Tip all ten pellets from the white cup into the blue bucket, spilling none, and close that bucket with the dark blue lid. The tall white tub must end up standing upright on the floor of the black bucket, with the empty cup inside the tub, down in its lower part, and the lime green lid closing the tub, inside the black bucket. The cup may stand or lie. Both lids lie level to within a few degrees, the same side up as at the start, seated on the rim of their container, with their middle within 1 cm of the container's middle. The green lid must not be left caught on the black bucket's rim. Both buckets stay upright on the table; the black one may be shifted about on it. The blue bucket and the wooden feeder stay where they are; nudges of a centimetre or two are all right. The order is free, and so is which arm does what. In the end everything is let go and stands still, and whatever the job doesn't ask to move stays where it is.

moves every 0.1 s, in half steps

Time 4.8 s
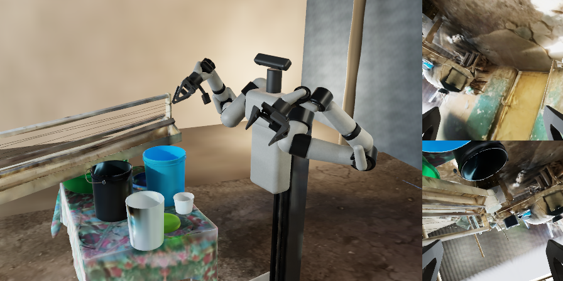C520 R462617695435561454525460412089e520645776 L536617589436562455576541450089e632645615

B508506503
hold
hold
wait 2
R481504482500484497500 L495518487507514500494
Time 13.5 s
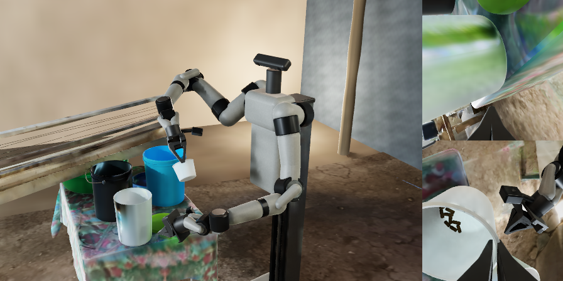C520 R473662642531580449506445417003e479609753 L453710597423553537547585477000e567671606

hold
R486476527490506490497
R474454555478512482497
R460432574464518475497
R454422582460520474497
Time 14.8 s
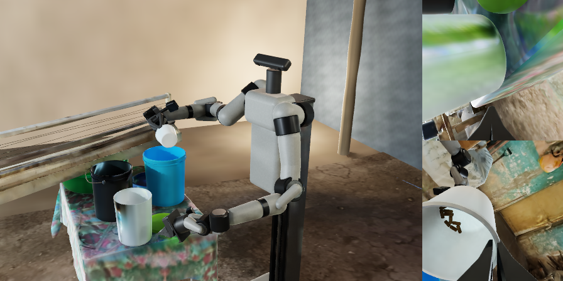C520 R449640680533514407453417471003e503647770 L453710597423553537547585477000e568671606

R488498528459502488497
R488490528460502491497
R487488525461502492497
R487492525461504492497
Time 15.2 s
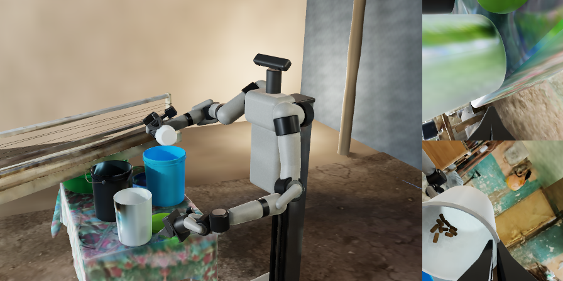C520 R448642684534486407445417493003e501649769 L453710597423553537547585477000e568671606

R487490525463504493497e499536477
R486490527463504493497e505550472
R489492526465502495497
R488494524465502495497
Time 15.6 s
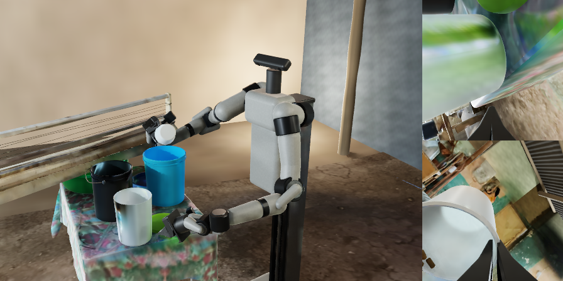C520 R446643690530458414438423516003e501657764 L453710597423553537547585477000e568671606

R492494514480502498497e510538475
R495492507493504503497e512526486
R488496472514502508497
R483500434531500512497
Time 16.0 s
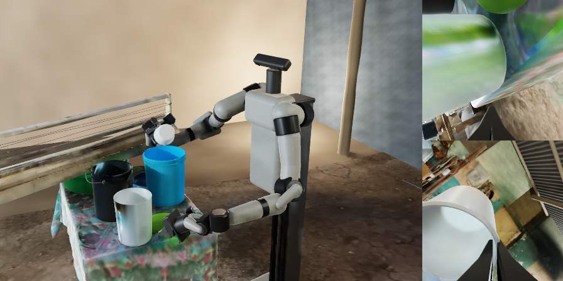C520 R446643689530456415439423518003e502661761 L453710597423553537547585477000e568671606

R470492415540500516497
R465488407545500520497e454480472
R465490407547500521497e451478468
R467488408541500522497
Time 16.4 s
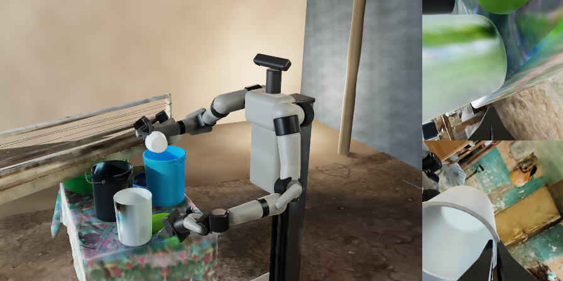C520 R439644668535495406450415486003e492655756 L453710597423553537547585477000e567671606

R473490407541500522497
R471492409544500521497
R473490410543500523497
R474490408543500523497
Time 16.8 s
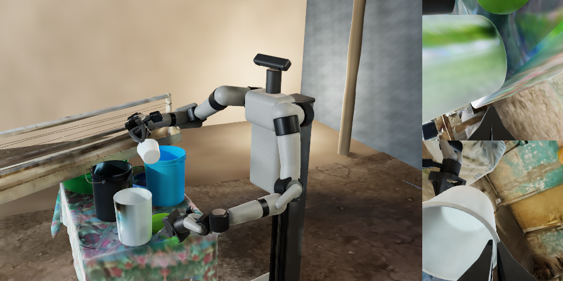C520 R435645648534530411461418458003e481647747 L453710597423553537547585477000e567671606

R475496411543500523497
R475500411543500526497
R479500409543500526497
R481500409542500524497
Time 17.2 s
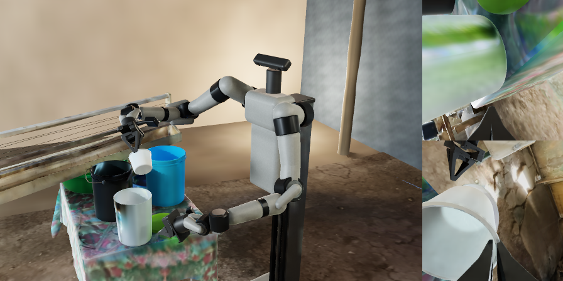C520 R431649630527562426473431432003e473639733 L453710597423553537547585477000e567671606

R486504409540498526497
R489510409539498528497
R497516410539498528497
R502520413540498530497
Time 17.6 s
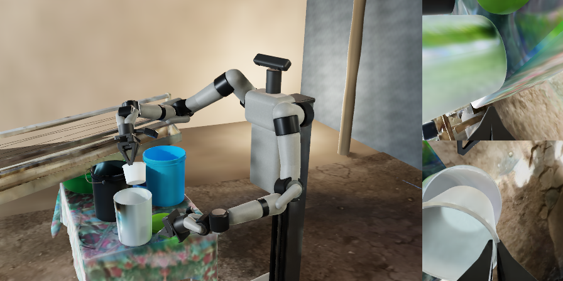C520 R429654613513585450486451414003e469631714 L453710597423553537547585477000e567671606

R506524426535498527497
R508522433529498525497e507450421
R502512462517500514497e504462456
R495494487503500507497
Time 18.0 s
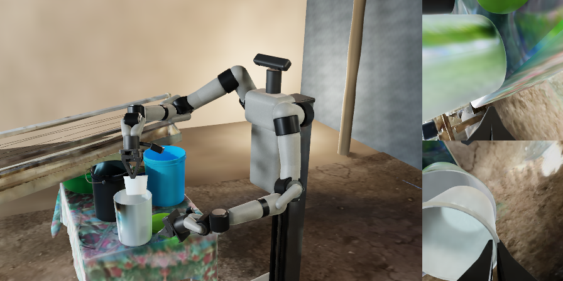C520 R433660602503594467493467406003e470625700 L453710597423553537547585477000e568671606

R487488501
R487496505
R489498505
R490498503
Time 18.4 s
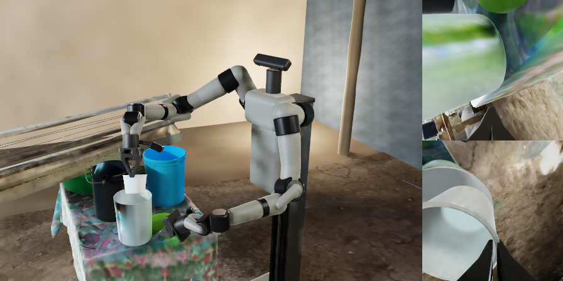C520 R432658602502594466493466406003e470624700 L453710597423553537548585477000e568671606

R492498501
R494498501
hold
hold
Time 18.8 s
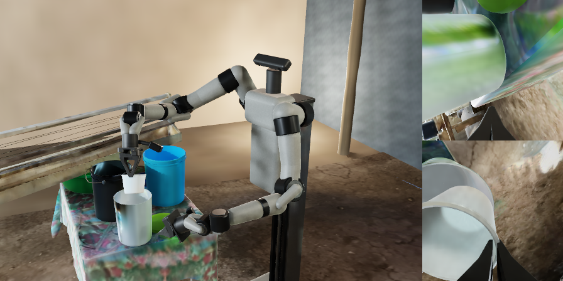C520 R431658602502594465493466406003e469624700 L453710597423553537548585477000e568672606

hold
R499532502 L508488533496504495500
R499564502 L517474566493506490500
R501594506 L514476605495508487500
R507612507 L512494614494508484500
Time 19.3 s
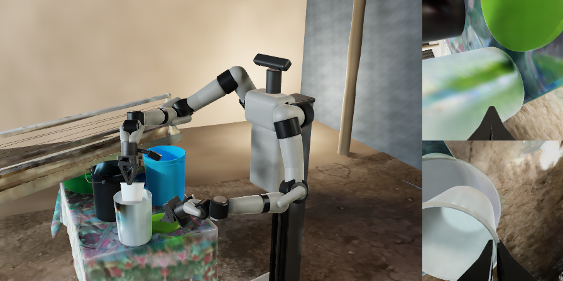C520 R429669603500593464492464407003e470628700 L454705612429559538551581470000e572675609

R507608505 L501506619494508484500
R512600501 L488506617496506485500
R515588496 L481508602495504489500
R515578496 L478504593496504492500e472522546
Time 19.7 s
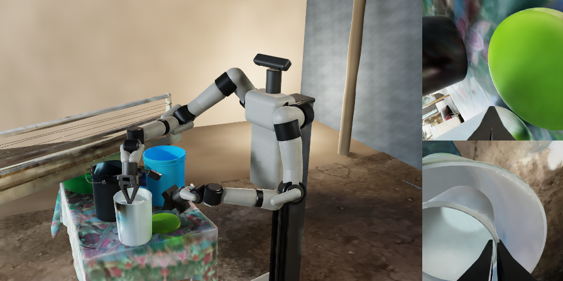C520 R428685604500594465492465407003e471634700 L453707633436566539556575465000e572678614

R512564496 L486504547497500493500e482514532
R513556495 L492500514
R513554495 L497500498
R513552495 L499502494
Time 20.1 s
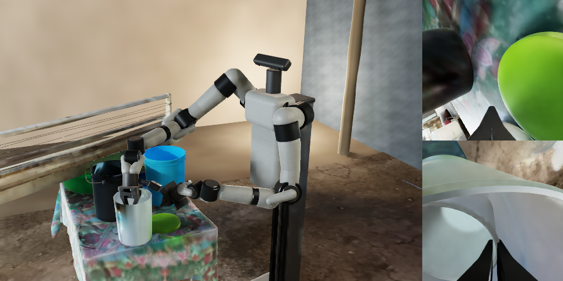C520 R428695604500594465492465407003e473638698 L451706640438568539557574463000e569680619

R515536496500498497514e509524491 L499502494
R513516495500498497512e507518497 L500502493
R511504495500498497509 L501502496
R512504496
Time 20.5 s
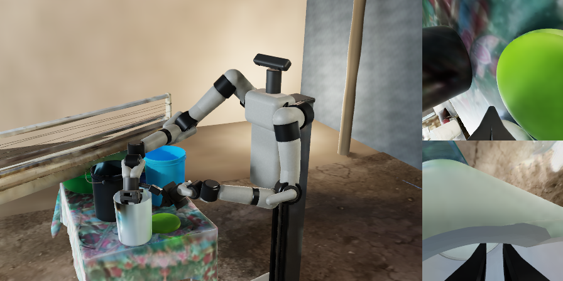C520 R429699603500593464491464407014e474640697 L451707639438568539558573464000e569680618

R510506500
R512508501
R510506500
R507502497
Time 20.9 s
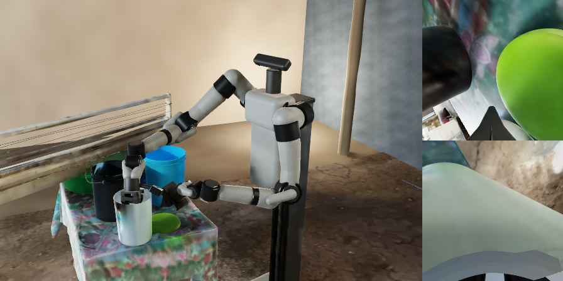C520 R430700603501594465492465407014e474641697 L451707639438568538558573464000e569680618

hold
hold
hold
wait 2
R499460502 L497530500
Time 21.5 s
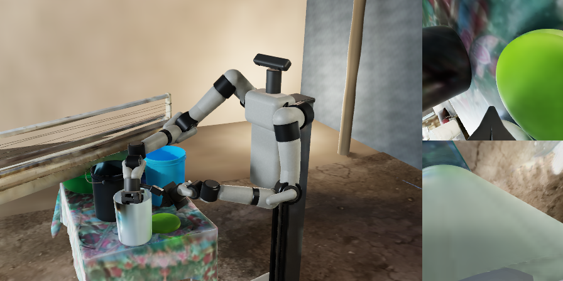C520 R431699603502594465492465407014e474640697 L451708639438568538558573464000e569680619

R499418502 L494560501
R492376497 L496572499
R486364500 L497556505
R495384507501520498500e487472525 L498536503
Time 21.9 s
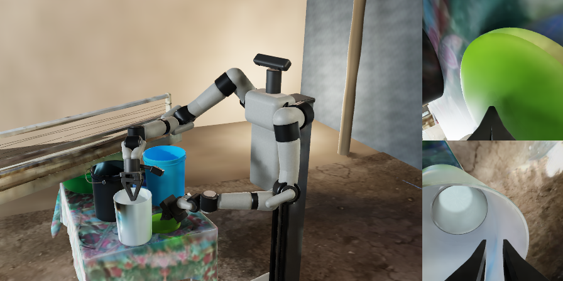C520 R432678603502594465491466407014e471635700 L450720637438569537559573465000e568680620

R505410513504536491500e490482532 L503526500
R518454520506542485500 L513518489
R516488526509546484500 L521514481
R519500526509548484505 L530512472
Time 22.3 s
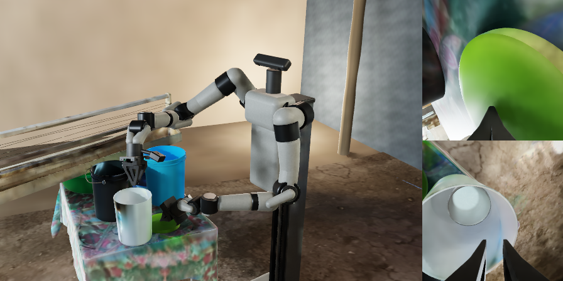C520 R434668606500595468460471413015e470632705 L451721636436567538557574465000e568680620

R523500523509548484505e496476517 L532514469
R522496521509548484505e496464509 L531514473
R515486518506550487500 L530514475
R511474512505550489500 L530514475
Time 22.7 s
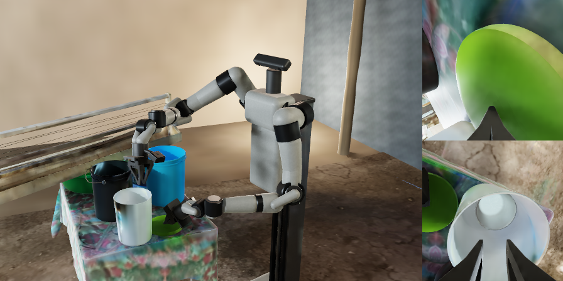C520 R439668610502597474430483431019e470629707 L455721631436567538557574465000e572680617

R520484517506546487500 L532514476
R523490516508546486505e498458489 L533514474
R525486513506546485505e500448483 L533514474
R515478510505546489500 L531514473
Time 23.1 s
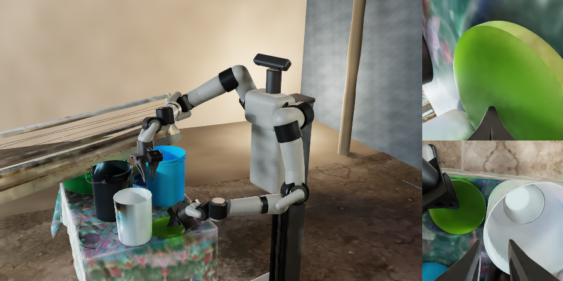C520 R444667614507598479410497457023e470623705 L459721627436567538557574465000e575679615

R511480512506546492500 L530514475
R511492505503526495500 L532514476e518502498
R507498500501506498500 L533514474e518502498
Re502474501 L529508479
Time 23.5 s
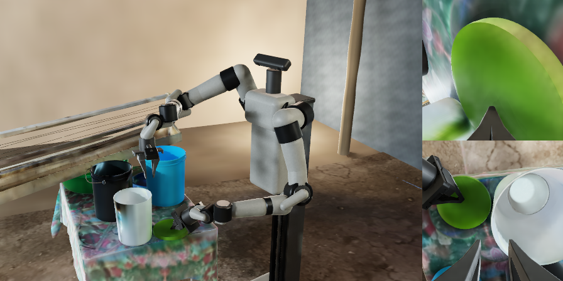C520 R445665615506598480404500471024e470620702 L462721622436567538557574465000e577679614

Re502470501 L526500484
R489492502 L519474491
R486492502 L511446498
R490498503 L500454500
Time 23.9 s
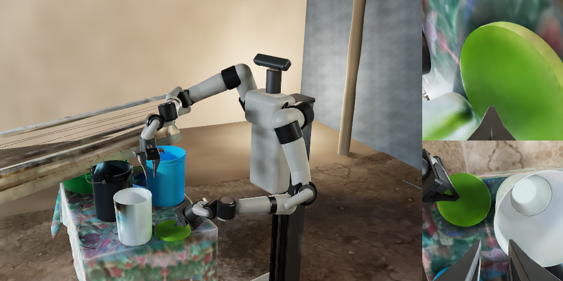C520 R446665615507598480404500471024e470617702 L466715621438568539558573464000e581678612

R496498502 L498484496
R497498500 L501502496
hold
hold
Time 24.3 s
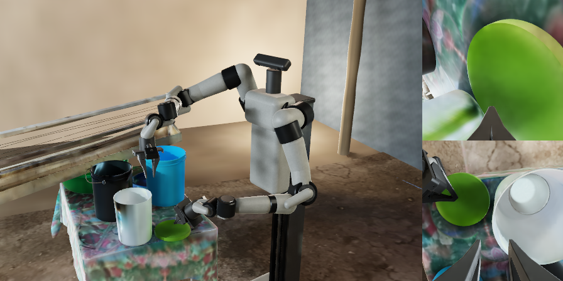C520 R446665615506598480404500471024e470616702 L465714621438568539558573464000e581678612

hold
hold
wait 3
R499536504500494500500
R497572508500490500500
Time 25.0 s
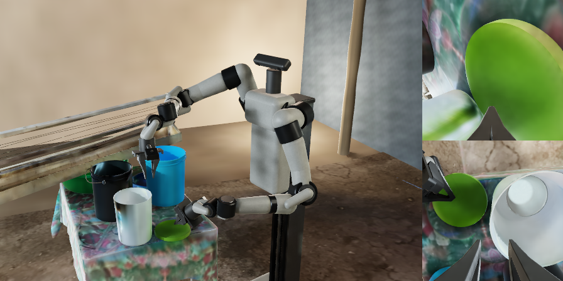C520 R445665614505598479405499470024e470617702 L466715621438568539558573464000e581678611

R500592510501492496500
R499586509
R496558502
R499542502
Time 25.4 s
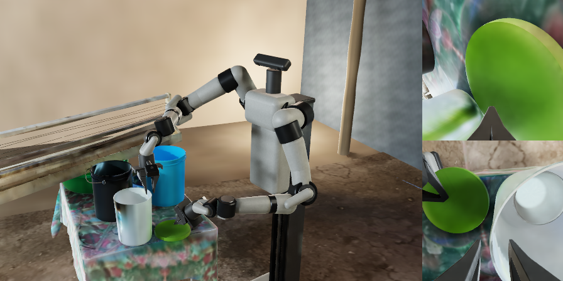C520 R445682616508598480406501467024e470626704 L466715620438568539558573464000e581677611

R502520497499498502476
R502510497499498502476
R500504497499498502489
hold
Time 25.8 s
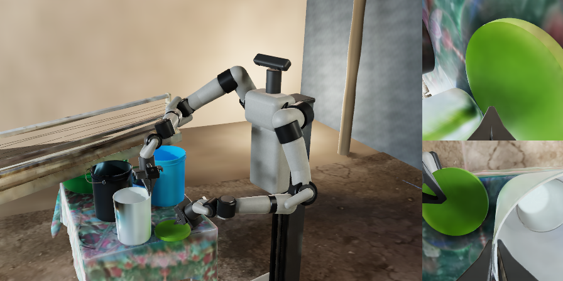C520 R445684616508598480406501467004e470627704 L466715620438568539558573464000e581677611

hold
hold
hold
hold
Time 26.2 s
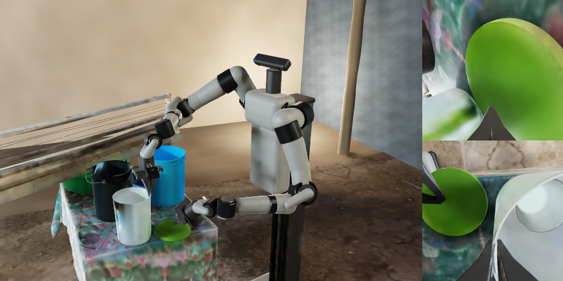C520 R445684616507598480406500466004e470627704 L466715620438568539558573464000e581677611

hold
R502462501501506498496 L519490487509500511514
R503420500501510498496 L540482472517498522508
R501380498500512500496 L560492459522494525514
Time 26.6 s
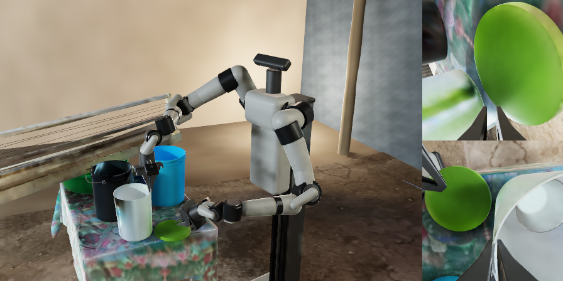C520 R445677617508598481404502470004e470623704 L469711615430558542550581470009e585677611

R497356493498512503496 L568500469527496528508
R498356496499514502496 L564508472529496532517
R497360498499516502496 L561518469530494531513
R497362498499516502496 L552530478526496526516
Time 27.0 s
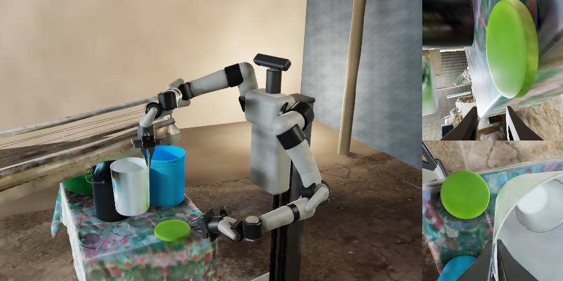C520 R444652616505598480402500479004e471606702 L482711606418532548530595489027e593679614

R501364498497514500496e532386486 L540530484521496522511
R500366507497514500496e540384492 L518516495512498514506
R486366517499518504496 L505508506e490512518
R464406551498520503496 L499502509e491510516
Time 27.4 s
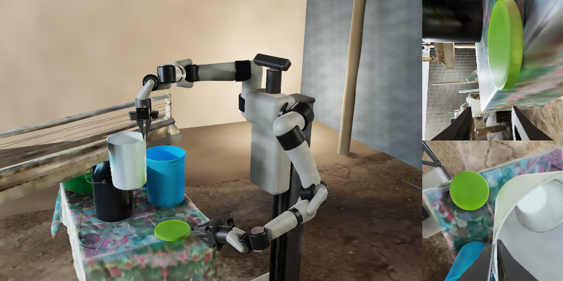C520 R442629619502598479401500490004e477588702 L485714604415521548522597497034e593681617

R449452579499518502496 L500502507
R435492603500520497496 L503508510
R426502612500522497496e504482571 L503506507
R432504606500520497496e509482567 L501504506
